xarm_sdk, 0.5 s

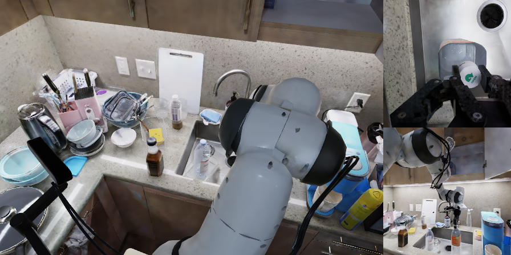R 653 -89 179, 1 13 -99, 100 5 1, 30. Camera -107 -10 977, 67 23 -70, 33 -95 0
arm.set_servo_cartesian([653.3, -89.2, 179.2, 179.2, -7.3, 93.1])
arm.set_gripper_position(293)

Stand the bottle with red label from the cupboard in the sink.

arm.set_servo_cartesian([654.6, -93.2, 168.6, 179.6, -7.0, 93.4])
arm.set_gripper_position(0)
